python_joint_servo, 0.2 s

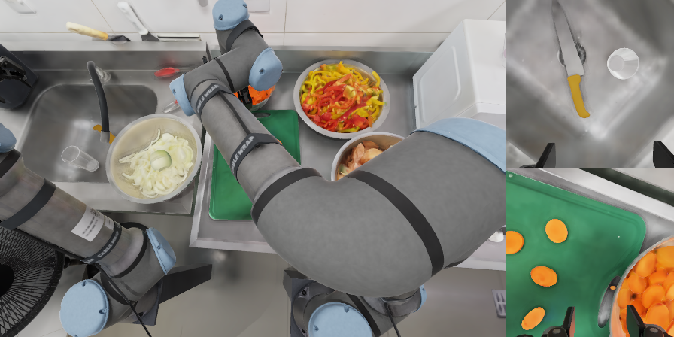R joints -55 -115 -86 -68 90 -77, 606 -19 356, 0 0 -100, 93 37 0, 50. L joints -42 -121 -69 -80 90 -175, 573 712 408, 0 0 -100, -67 74 0, 88. Camera 152 -118 1020, 32 7 -94, 8 -100 -5
right.servo_j([-0.960, -2.012, -1.507, -1.195, 1.568, -1.342])
right.gripper.move(0.050)
left.servo_j([-0.739, -2.113, -1.210, -1.388, 1.568, -3.046])
left.gripper.move(0.088)

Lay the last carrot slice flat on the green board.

right.servo_j([-0.992, -2.036, -1.415, -1.263, 1.567, -1.346])
